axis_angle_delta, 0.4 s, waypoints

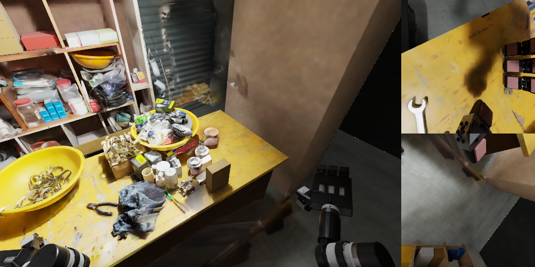R 516 -474 145, 76 18 -62, 19 -98 -6, 117, tips -37 85 167, 68 210 227, 66 239 202, 64 257 170. L 358 596 30, 79 40 -46, 60 -68 43, 73, tips -25 -98 157, -6 -169 178, -11 -190 151, -14 -211 125. Base. Camera 112 -4 816, 78 -2 -62, -3 -100 0

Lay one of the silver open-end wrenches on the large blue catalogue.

right position: 0.0 0.0 0.0; rotation: -0.01 -0.11 -0.99 0.1; thumb: -0.1 0.0 -0.1; index: -0.1 0.0 0.0; middle: 0.0 0.0 0.0; ring: -0.1 0.0 0.0
left position: 0.0 0.1 0.3; rotation: -0.40 0.89 -0.23 0.3; gripper: 7.3; thumb: 0.0 0.0 0.0; index: -0.1 0.0 0.0; middle: -0.1 -0.1 0.1; ring: 0.0 0.1 0.0
base: 0.0 0.0 0.0
